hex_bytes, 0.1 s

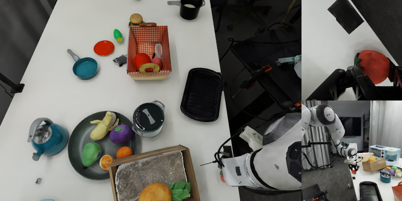R 268 657 45, 0 100 0, 75 0 -67, 42. Camera 677, 0 89 45, 100 0 0

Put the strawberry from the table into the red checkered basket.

800800780800800800F7D
